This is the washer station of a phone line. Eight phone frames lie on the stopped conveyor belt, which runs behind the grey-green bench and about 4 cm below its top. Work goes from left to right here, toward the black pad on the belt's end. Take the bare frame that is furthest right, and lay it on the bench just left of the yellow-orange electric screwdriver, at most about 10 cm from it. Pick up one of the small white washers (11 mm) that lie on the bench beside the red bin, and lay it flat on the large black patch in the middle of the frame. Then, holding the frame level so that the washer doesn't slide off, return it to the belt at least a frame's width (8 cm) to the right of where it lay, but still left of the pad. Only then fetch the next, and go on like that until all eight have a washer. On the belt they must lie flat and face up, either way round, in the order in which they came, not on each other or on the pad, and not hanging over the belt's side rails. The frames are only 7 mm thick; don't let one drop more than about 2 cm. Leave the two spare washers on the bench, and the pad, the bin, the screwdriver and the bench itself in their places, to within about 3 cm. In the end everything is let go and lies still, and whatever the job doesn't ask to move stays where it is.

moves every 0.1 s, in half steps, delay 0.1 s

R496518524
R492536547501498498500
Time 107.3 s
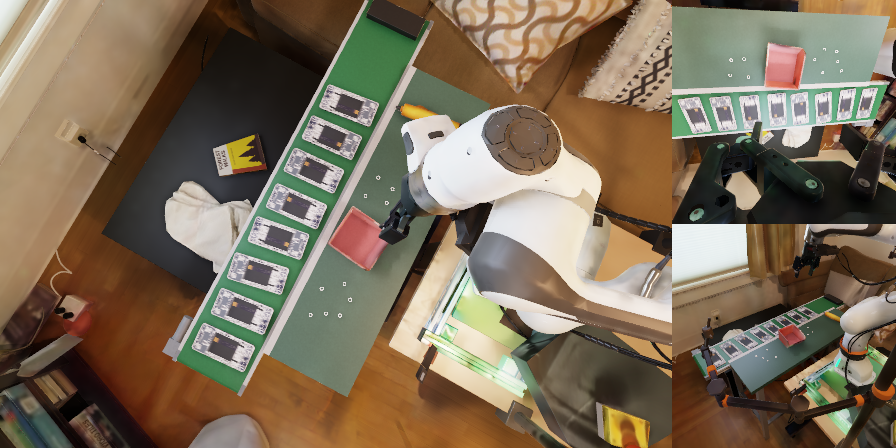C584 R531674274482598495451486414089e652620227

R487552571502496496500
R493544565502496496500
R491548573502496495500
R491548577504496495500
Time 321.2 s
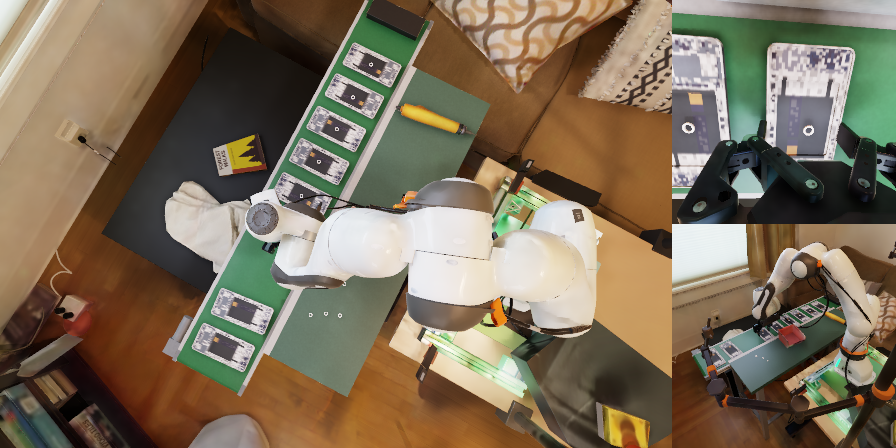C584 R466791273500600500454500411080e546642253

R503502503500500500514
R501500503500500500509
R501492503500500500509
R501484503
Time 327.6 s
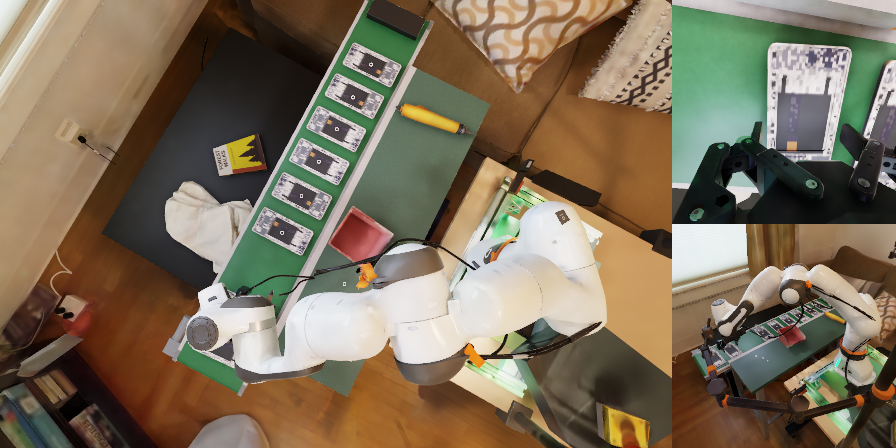C584 R438789216500600500462500407089e538660230

hold
R500506500
R498510499
R498514499
R496518498
R496516498
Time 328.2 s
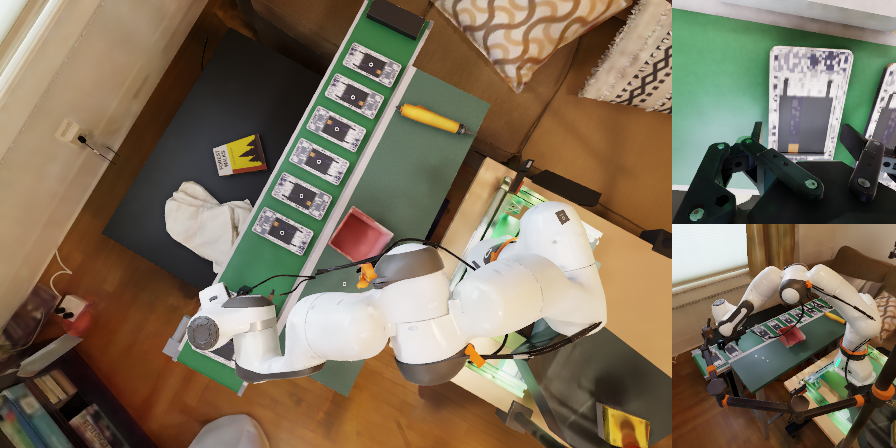C584 R439789216501600500462501407089e538660230

R495514498
R493512497
R490512498
R490512498
R490512498
R488510497
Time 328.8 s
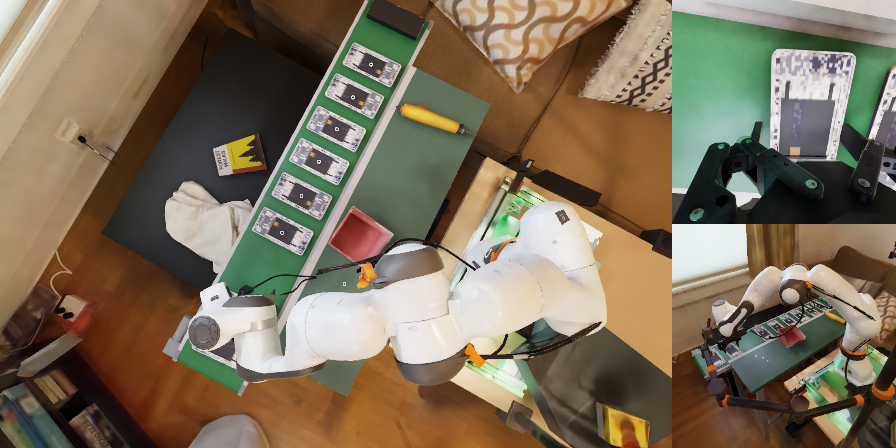C584 R440790216501600500462501407089e538660230

R491508496
R491504496
R490500498
R492498499
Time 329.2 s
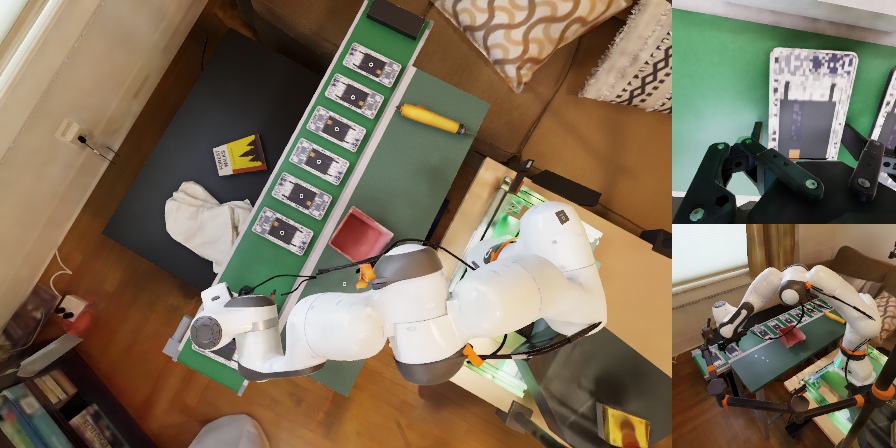C584 R439791216500600500462500407089e538661230

R494498499
hold
hold
hold
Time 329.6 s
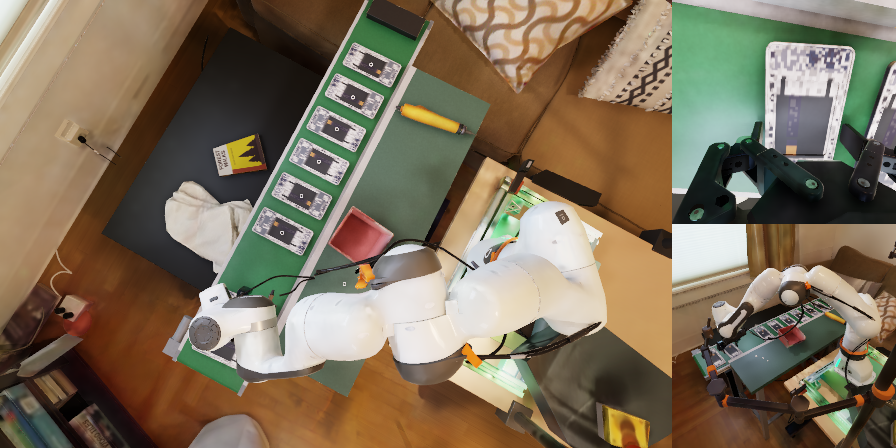C584 R438791216500600500463500407089e538661230

R504500502
R504500502
R504498502
R504498502
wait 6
R500498500500500500460
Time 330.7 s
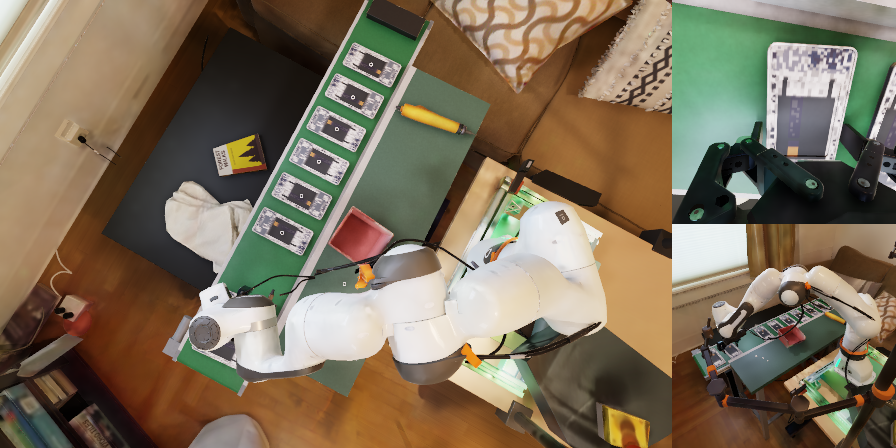C584 R438791216500600500462500407089e538662230

R500496500500500500460
R500496500500500500460
R502498501500500500460
R502484501500500500460
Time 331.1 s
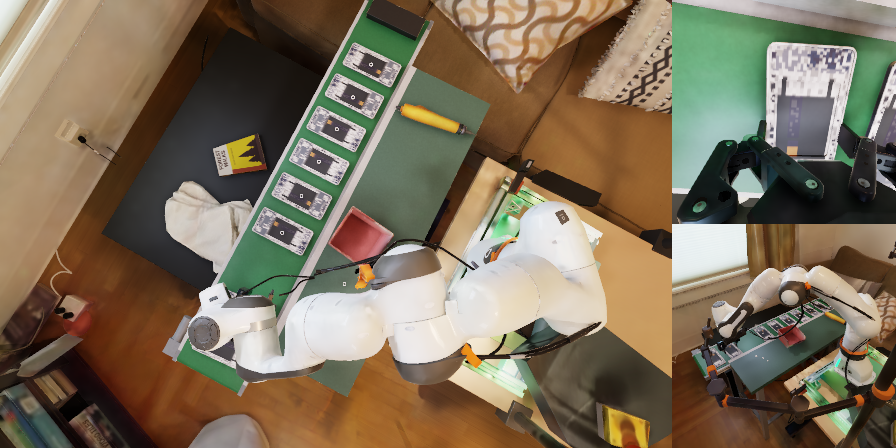C584 R438791216500600500462500407080e538661230

R502468501500500500460
R503450499
R504436500
R522416530
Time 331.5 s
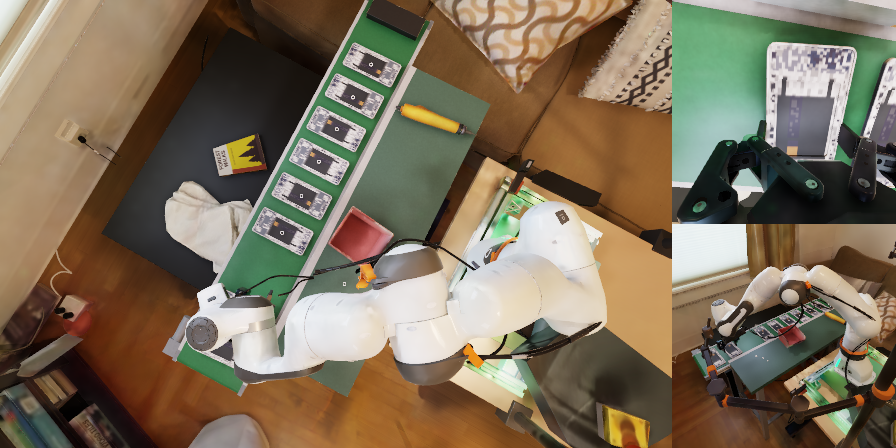C584 R437788216500600500462500407080e538660230

R541402560
R557412583
R569426591
R575442591
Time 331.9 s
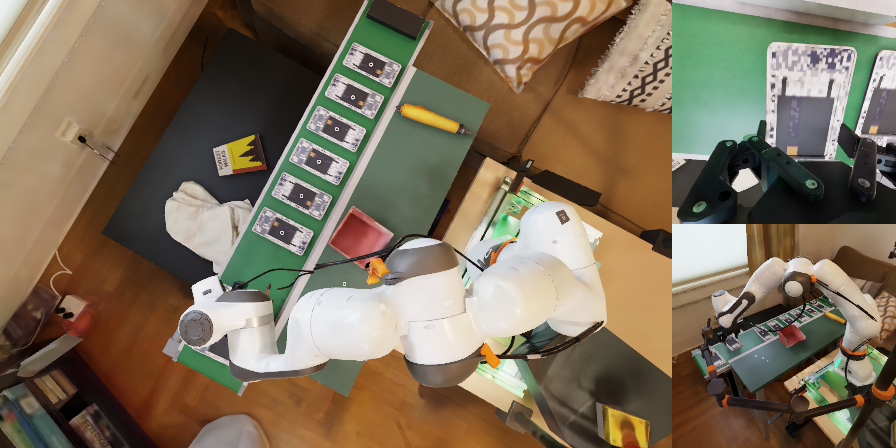C584 R438776223499600501461501408080e542651233

R565462565
R562468561
R560470560
R561470569498496504490
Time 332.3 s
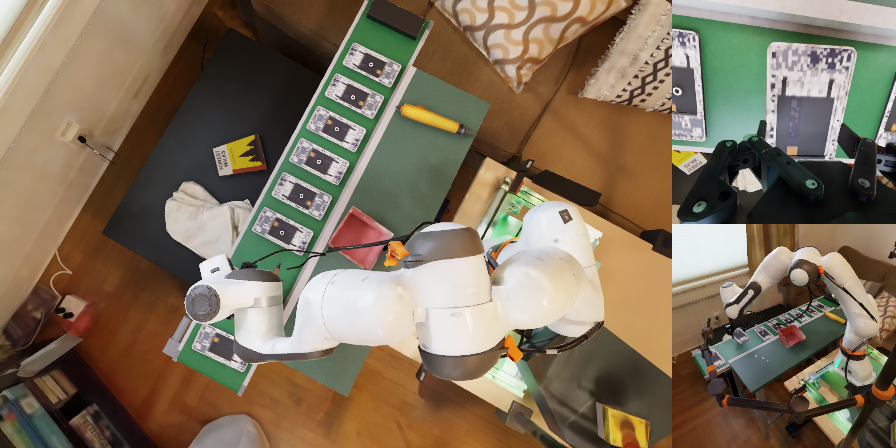C584 R446770234502600501460502408080e546642237

R550474558498496504490
R553472562498496504490
R554472564498496505490
R560472571498494505490
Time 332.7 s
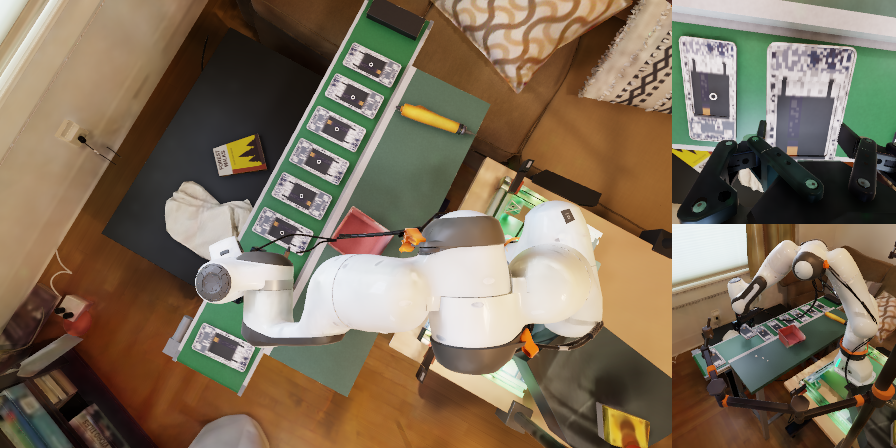C584 R452767244503600501460502408080e550636241

R551476556498494505490
R555476558498496505490
R557474559498496505490
R562474568498496505490
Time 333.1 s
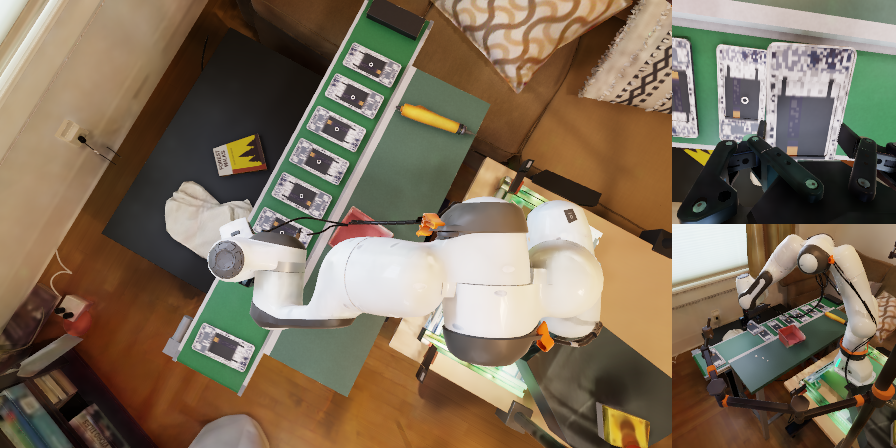C584 R458764254503600501460502408080e555631245

R550478554498496505490
R554478555498496505490
R558478557498496505490
R563478564499494506490
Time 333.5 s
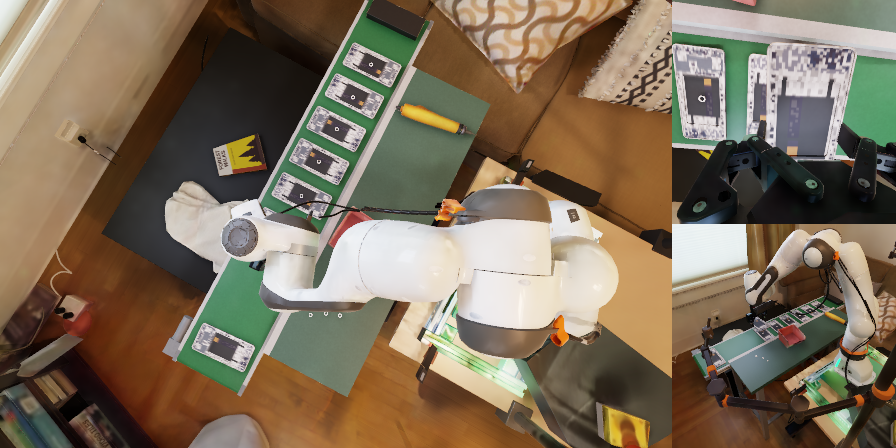C584 R464762263503600501460502409080e558628248

R554482551499494506490
R557480552499496506490
R559480553499496506490
R566480563499496506490
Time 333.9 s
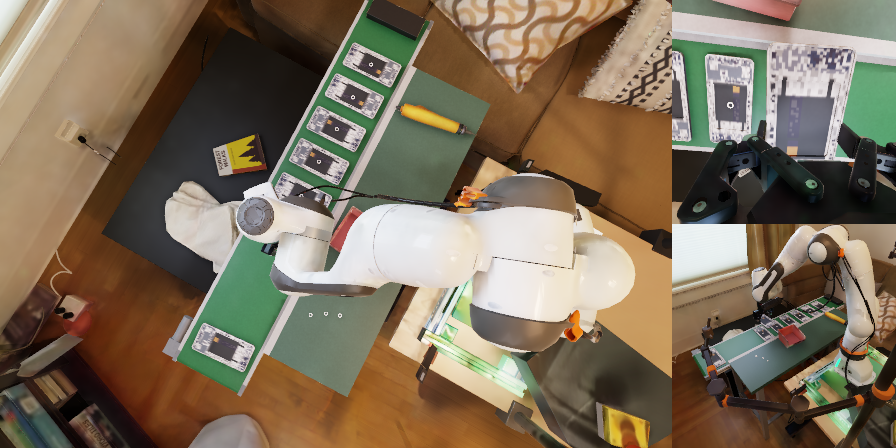C584 R472760273503600501459502409080e563624251

R554484551499496506490
R559484553499494508490
R562484552499494508490
R570484558499494506490
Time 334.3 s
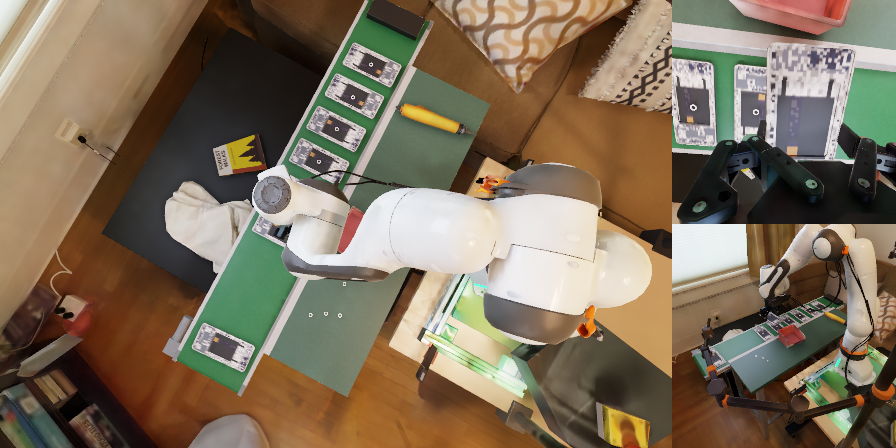C584 R480758282503600500459502409080e568621254

R558484546499496506490
R560484547499496506490
R562486548500496509490
R570488554501496507490
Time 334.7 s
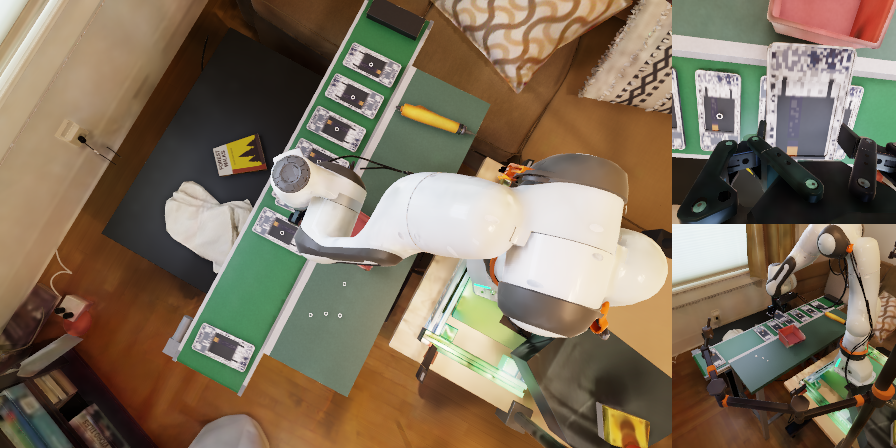C584 R489757290504600500459501409080e572618256

R559490544501496507490
R563488546501496507490
R564488547501494507490
R574490554501494507490
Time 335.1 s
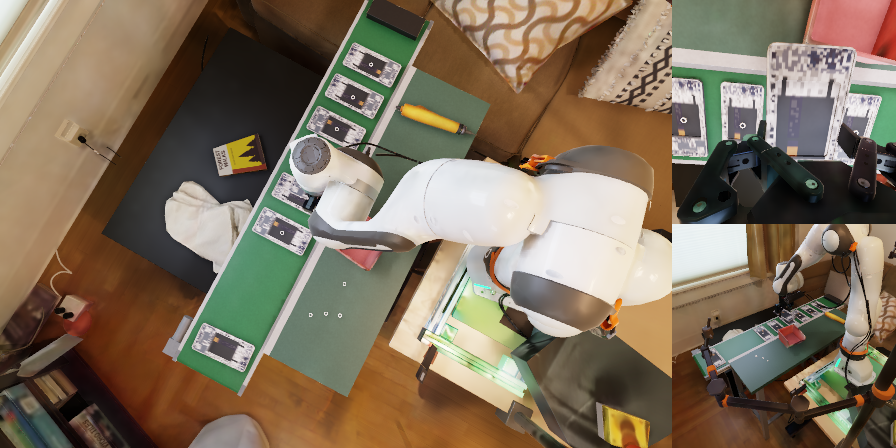C584 R497757298503600500459501409080e577616258

R562490543501494507490
R565492545501496507490
R568492544501494507490
R574494549501494507490
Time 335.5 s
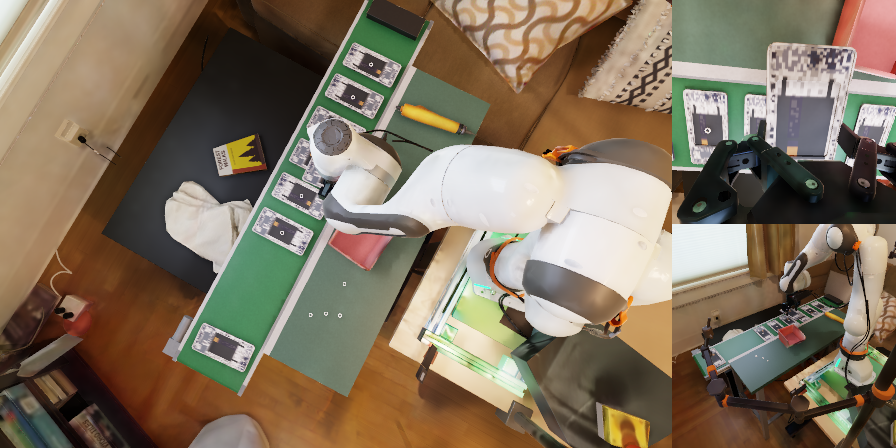C584 R507756306503600499459501409080e581614260

R561494539503494508490
R565496541503496508490
R568498540503496508490
R577500544504496506490
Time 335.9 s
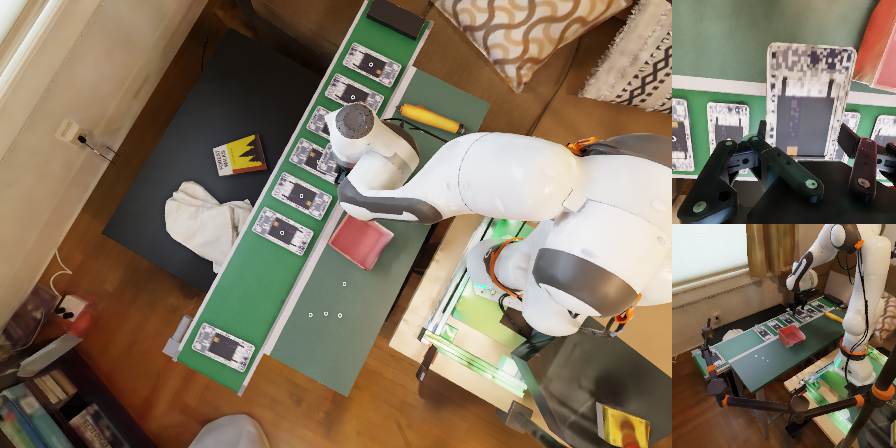C584 R516757313503600499458500409080e585613261

R563498535504494506490
R567500537504494506490
R570502539504494506490
R579504545504494506490
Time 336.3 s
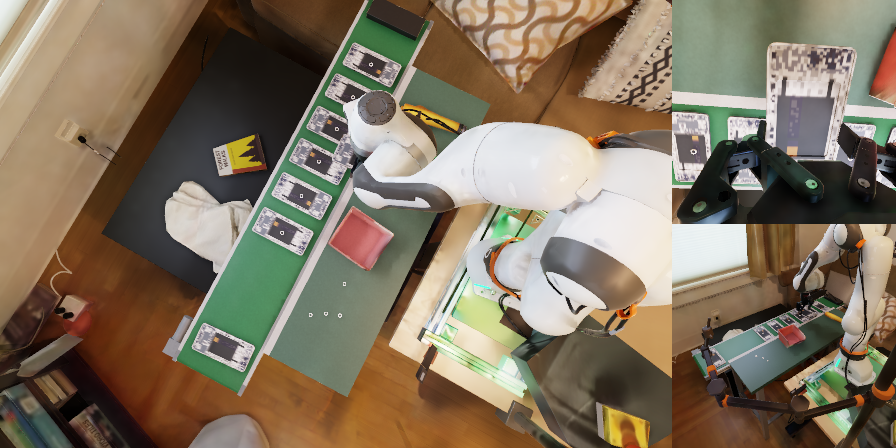C584 R526758319503600498458500409080e588612263

R565504536504494506490
R568508535504494506490
R568512533504494506490
R576516537504496506490
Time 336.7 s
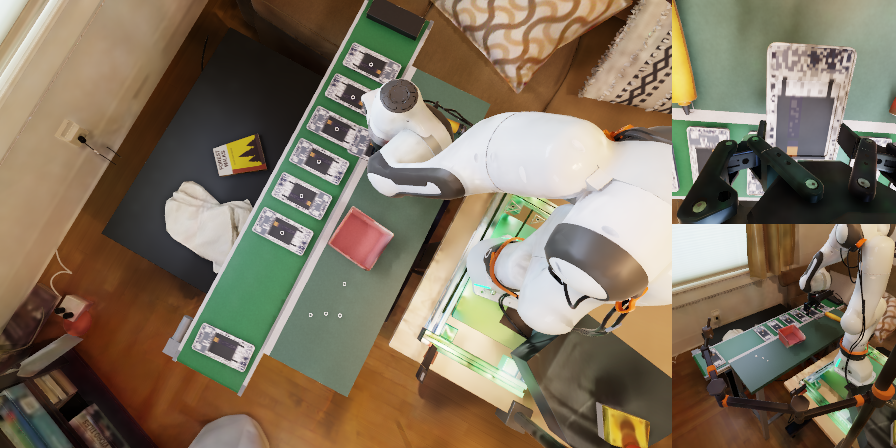C584 R536759325503600498458500409080e590612264

R561514530504496506490
R561524530504496506490
R561534530504496506490
R568546535504496506490
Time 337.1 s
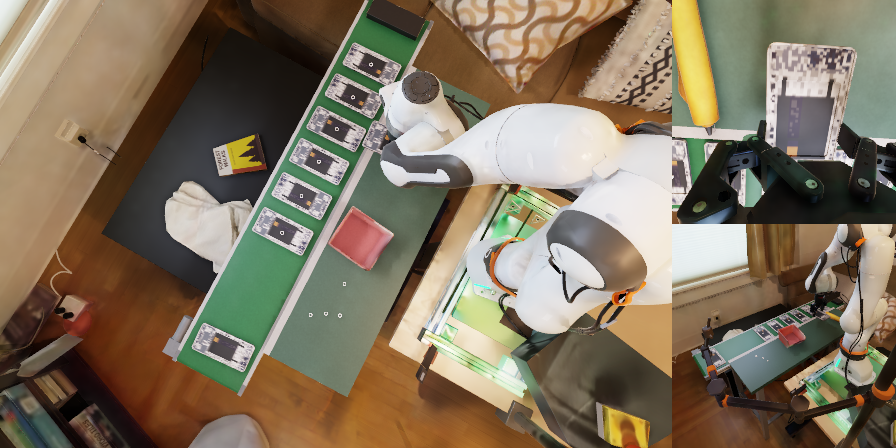C584 R546762329502600498458499409080e592612266

R557540530505496504490
R543552526505496502490
R527556519505496502490
R516560514505496502490
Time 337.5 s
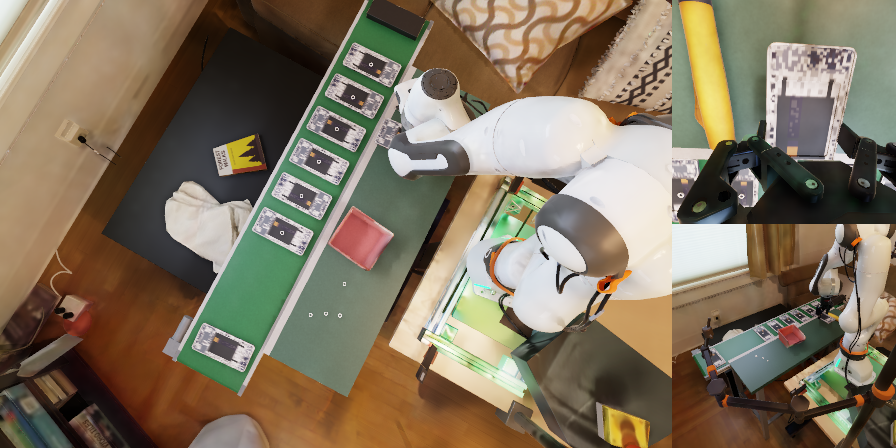C584 R554767333501600497458498409080e590613269

R513560510505494502490
R511552514506494501490
R509542515505496502490
R505532518505496502490
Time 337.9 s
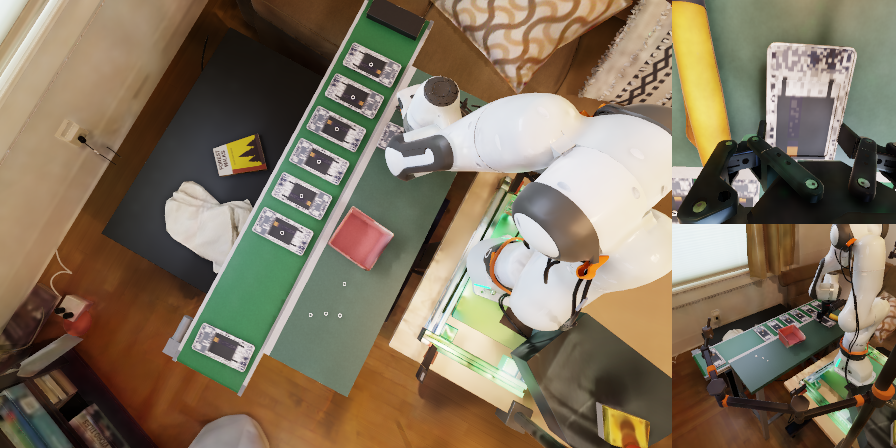C584 R557775333501600498458498409080e584617274

R501526518505496502490
R499524517505496502490
R495520515505496502490
R496518514505496502490
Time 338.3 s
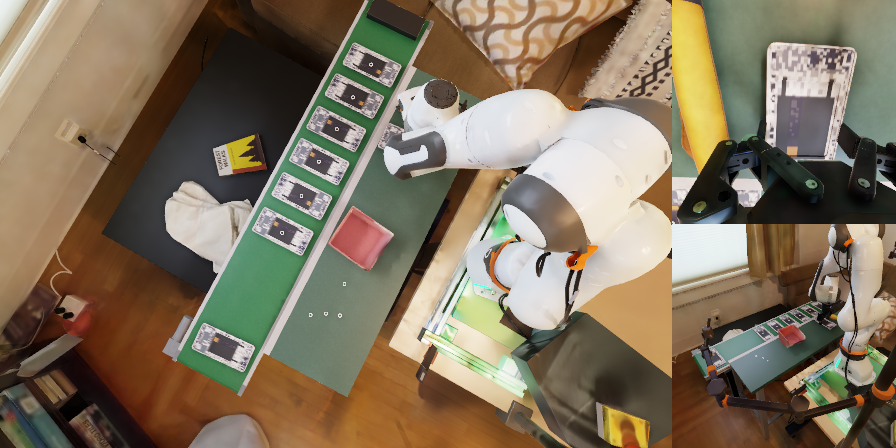C584 R558779333501600498458498409080e582619277

R496518514505496502490
R498516514505496502490
R498514514505496502490
R498510514505496502490
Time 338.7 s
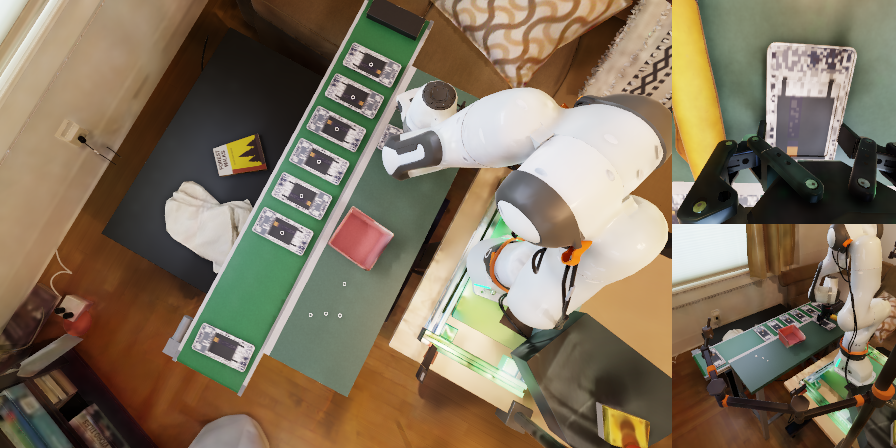C584 R557781333501600497459498409080e581620278

R499508513505496502490
R499506513505496502490
R499506511505498502490
R500506509
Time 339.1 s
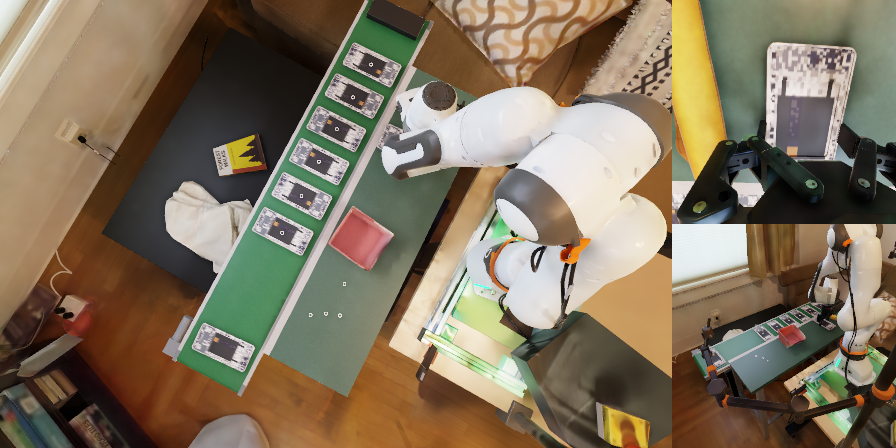C584 R557781334501600498459499409080e581620279

R499504506
R501504503
hold
hold
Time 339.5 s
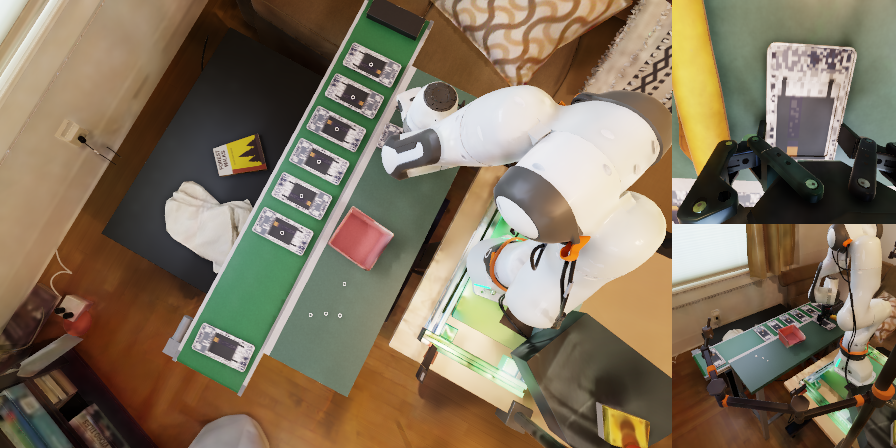C584 R557781335500600500459500409080e581621280

R500502496500498500514
R496500489500498500509
R498492490500498500509
R498484490
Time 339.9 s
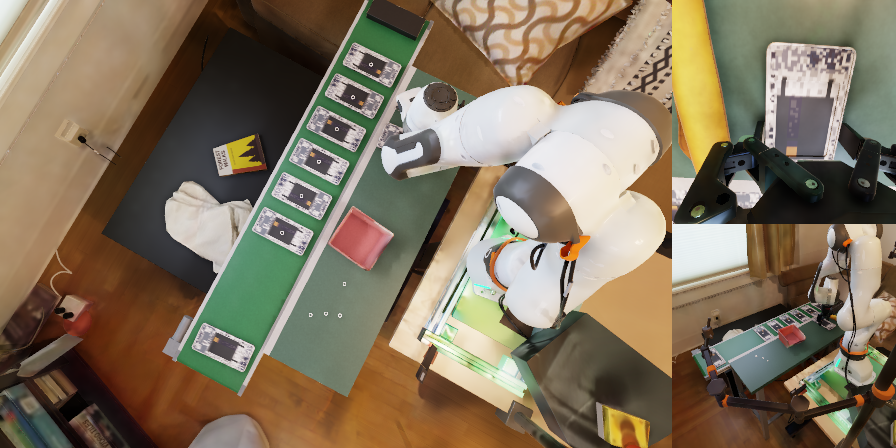C584 R557781335500600500460500408087e581621280

R499474493
R499466493
R503448499
R506434501
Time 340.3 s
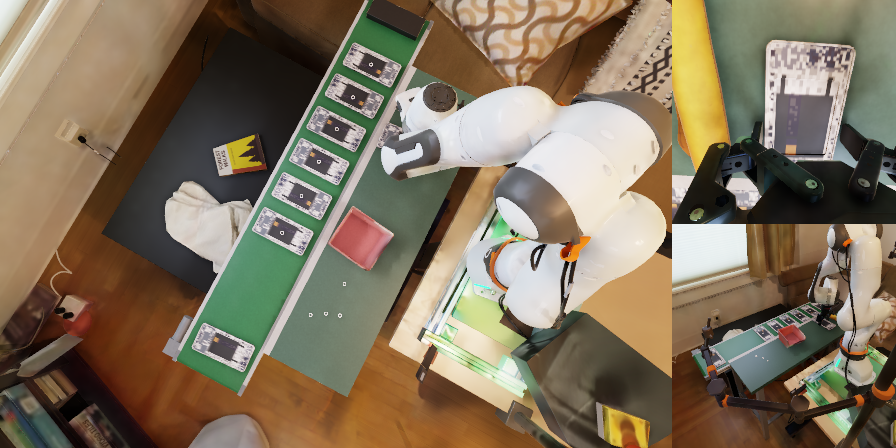C584 R556781335500600500460500408089e581621280

R496406465
R483382431
R472390397496504500460
R469404376495504502460
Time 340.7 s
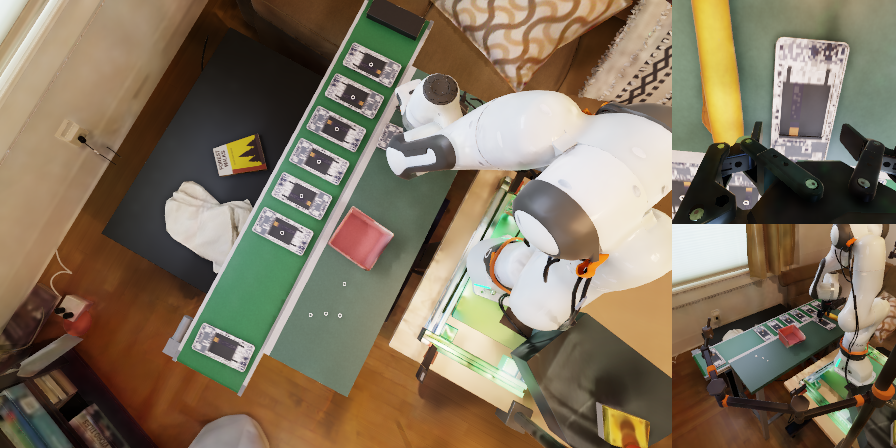C584 R555771336501600502461502408087e586616273

R473424371495504502460
R487448393496504500460
R489458398497504501463
R487464398498504499473
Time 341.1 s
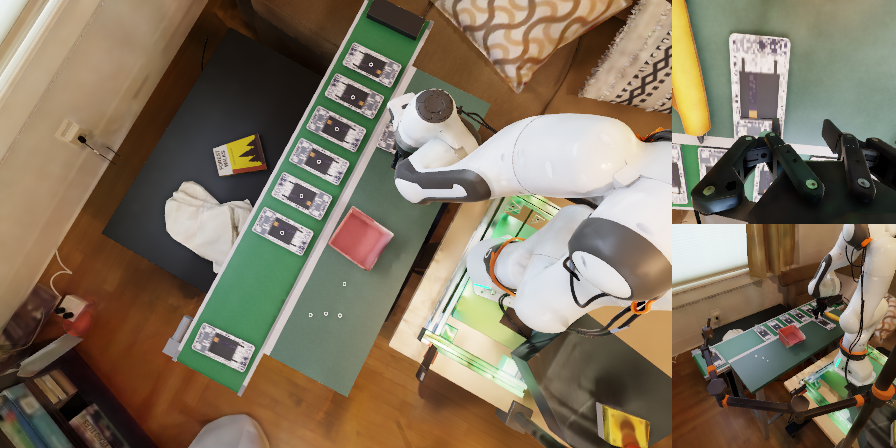C584 R549762322500600501461501408049e598610263

R480464390496504498484
R483468402496502498494
R483468402
R484470400
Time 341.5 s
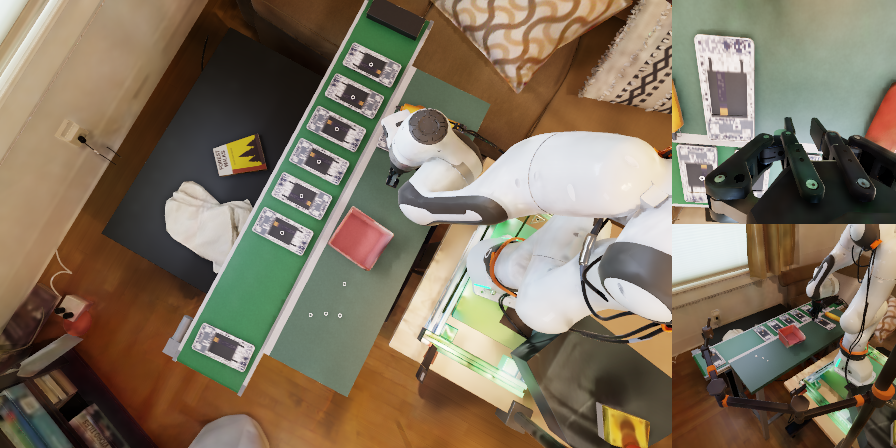C584 R544758311499600501461500408027e603608258

R483472393
R488476406
R488478405
R489478403
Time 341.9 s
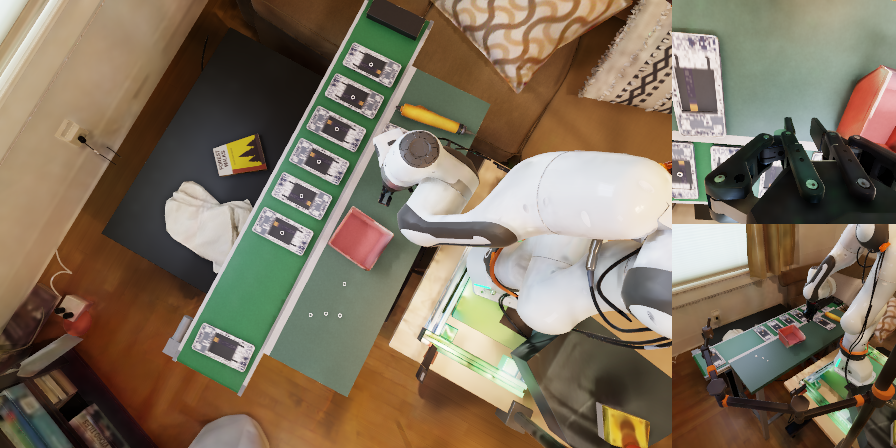C584 R539756299499600500461500408027e607607254

R486480395
R490482410
R491484408
R490484405
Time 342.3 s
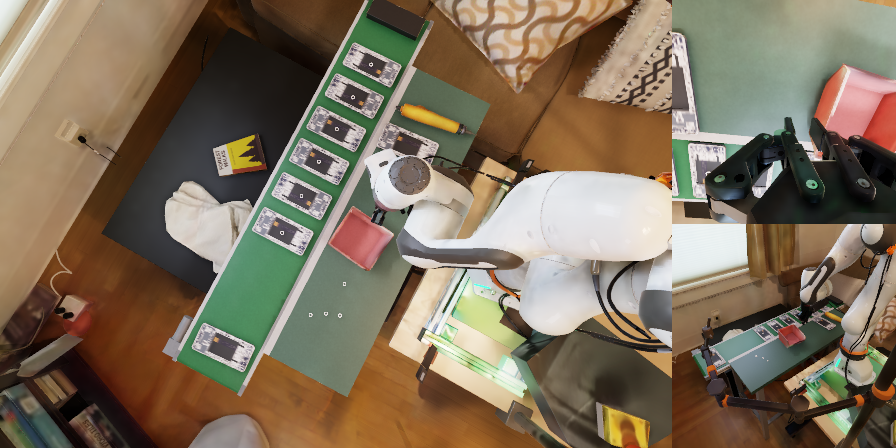C584 R534754287499600501462500408027e609607251

R485484397499506497500
R492486411499506497500
R491488408
R491490408497504497500
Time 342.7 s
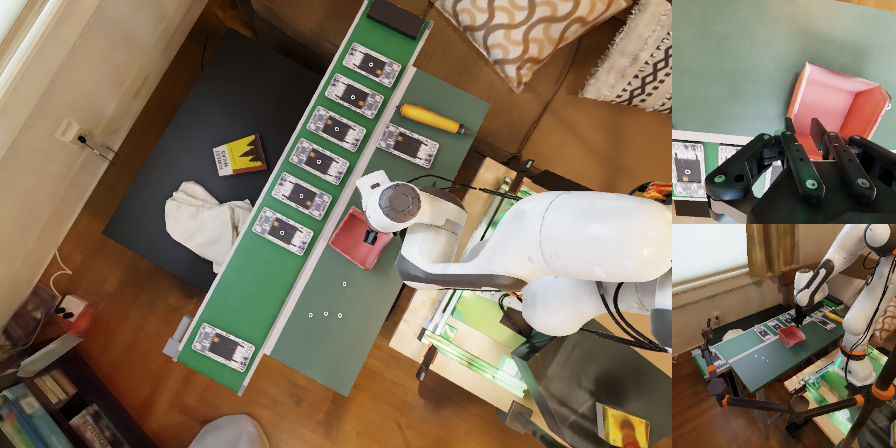C584 R530753276499600501462500408027e610607248

R488492400497504497500
R491492414499504497500
R486492415500506496500
R482494415500506496500
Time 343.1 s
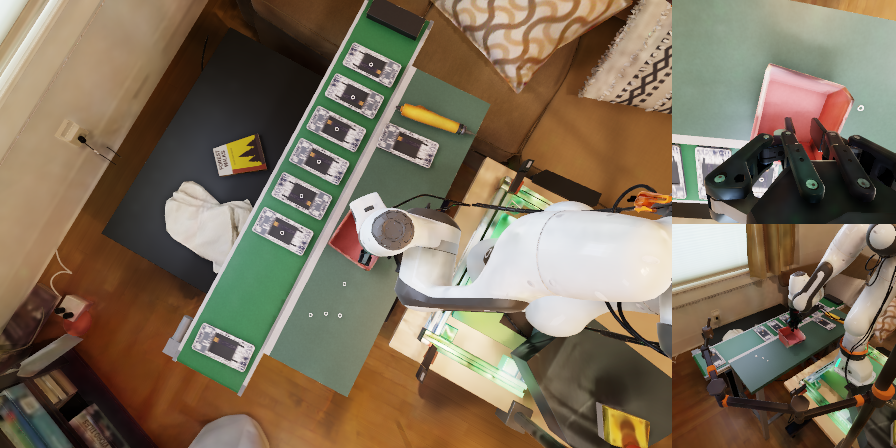C584 R526753263498600500462500407027e610607246

R477496406500506496500
R482500419498506495500
R483506417498506495500
R479510416499506493500
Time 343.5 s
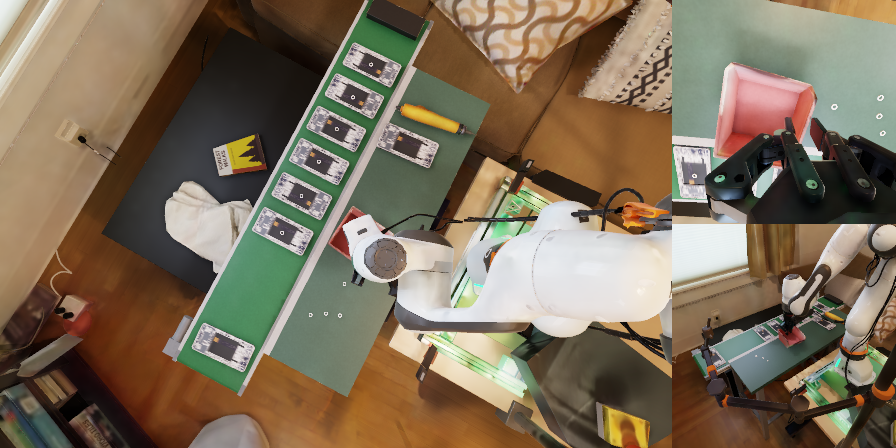C584 R522752253497600501462499408027e609607245

R475512410501506494500
R478510422501504494500
R477514419500504496500
R477520421500504496500
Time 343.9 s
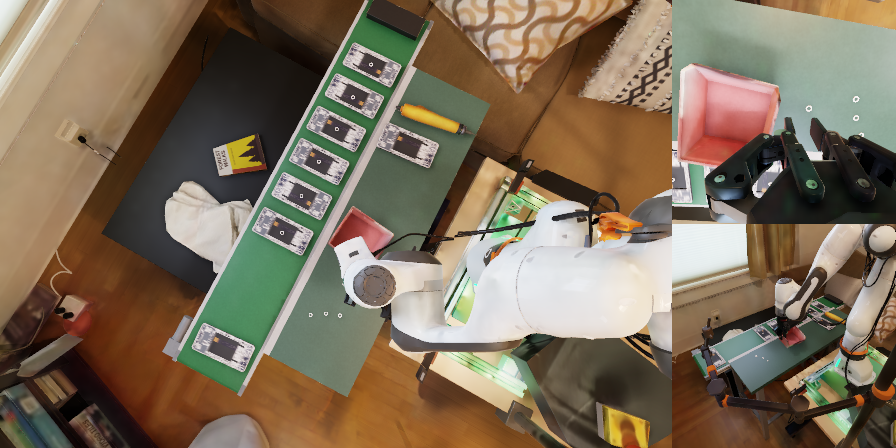C584 R518754240498600500462499408027e603608243

R473524415500506496500
R476522427502504496500
R473530428
R472538430
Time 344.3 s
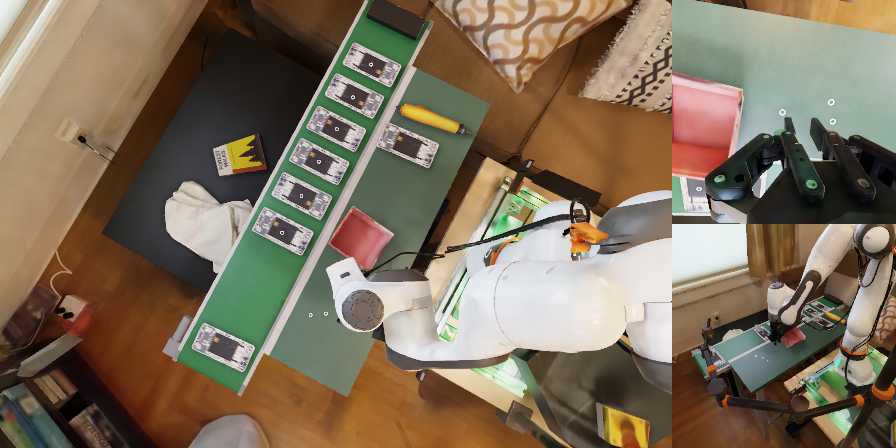C584 R514756229499600499461498408027e596609242

R470546425
R476542436
R482552452
R488556468
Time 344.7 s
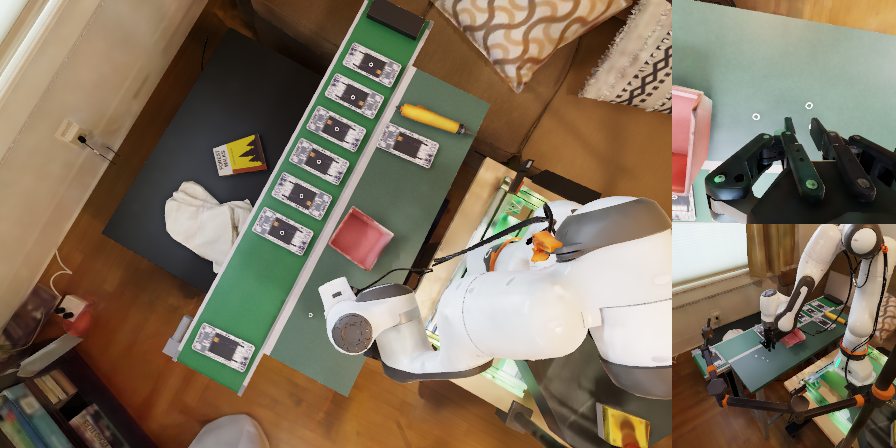C584 R510762219499600499461498408027e586611242

R492558479
R493554486
R493546490
R494536495
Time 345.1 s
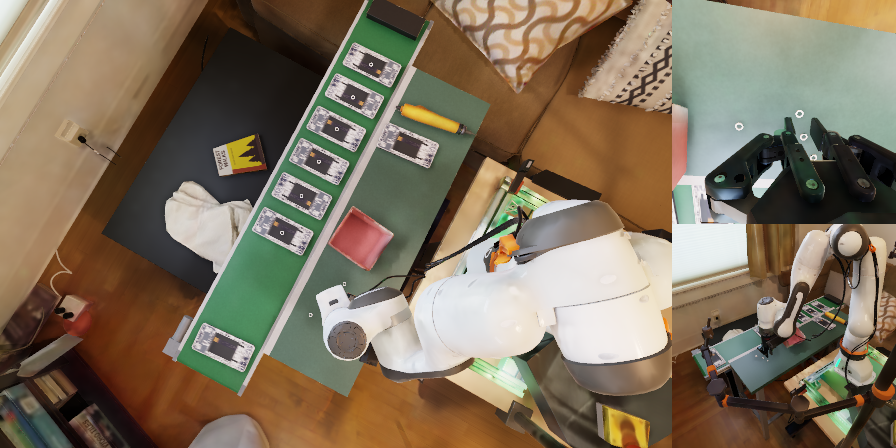C584 R509768215500600498461498408027e578615241

R495528496504504500500
R496520498504504500500
R499518502506502501500
R500518504506502501500
